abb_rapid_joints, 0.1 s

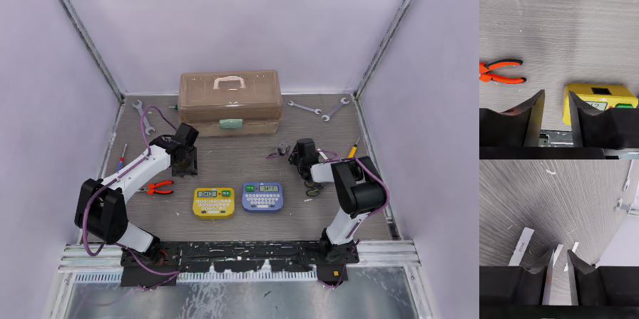R joints 13 99 37 19 16 -59, 388 -295 21, 74 -11 -67, 59 -38 71, 21. L joints -26 86 63 -49 -11 -28, 272 190 100, 34 3 -94, 6 -100 -1, 36. Camera -171 -9 972, 50 1 -87, -1 -100 -1
T_ROB_R: MoveAbsJ [12.7,98.6,36.5,18.7,15.9,-59.1], vmax, fine, tool0;
T_ROB_R: g_MoveTo 21.3;
T_ROB_L: MoveAbsJ [-26.3,86.4,62.6,-48.7,-10.8,-27.8], vmax, fine, tool0;
T_ROB_L: g_MoveTo 36.0;

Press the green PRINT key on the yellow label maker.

T_ROB_R: MoveAbsJ [13.7,95.3,36.6,14.9,14.4,-57.5], vmax, fine, tool0;
T_ROB_R: g_MoveTo 24.0;
T_ROB_L: MoveAbsJ [-25.5,84.6,62.6,-49.0,-9.3,-23.6], vmax, fine, tool0;
T_ROB_L: g_MoveTo 36.4;
